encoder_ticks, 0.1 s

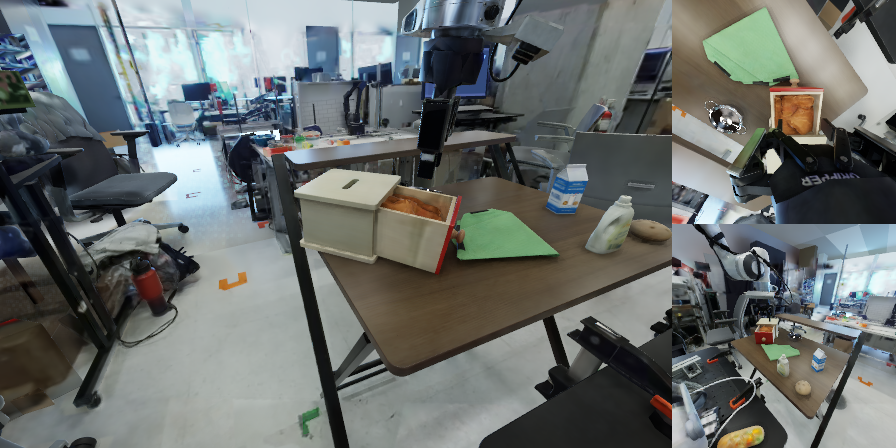R joints 11 24 6 -118 0 146 -29, 584 178 152, 5 6 -100, -71 70 1, 70. Camera 244 441 268, 85 -27 -45, -32 -95 -4
2169,2317,2113,706,2043,3707,1714,70

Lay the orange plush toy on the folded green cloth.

2177,2392,2108,729,2037,3771,1720,70
